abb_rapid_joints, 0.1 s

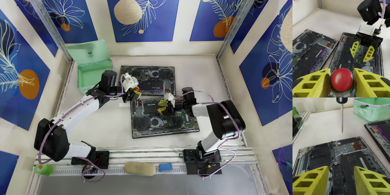R joints 15 92 30 20 -62 -33, 262 -83 99, 11 94 -31, 98 -14 -10, 34. L joints -28 78 56 -13 37 21, 296 35 228, 29 -83 -48, -93 -36 6, 31. Camera -164 -9 951, 50 0 -86, -2 -100 -1
T_ROB_R: MoveAbsJ [15.1,92.0,29.9,19.8,-62.4,-32.8], vmax, fine, tool0;
T_ROB_R: g_MoveTo 33.9;
T_ROB_L: MoveAbsJ [-27.6,78.3,56.0,-13.4,37.3,20.8], vmax, fine, tool0;
T_ROB_L: g_MoveTo 31.1;

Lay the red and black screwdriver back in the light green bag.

T_ROB_R: MoveAbsJ [14.6,83.6,29.5,15.9,-54.9,-27.1], vmax, fine, tool0;
T_ROB_R: g_MoveTo 35.3;
T_ROB_L: MoveAbsJ [-22.9,78.3,63.2,-20.0,36.4,26.3], vmax, fine, tool0;
T_ROB_L: g_MoveTo 0.0;
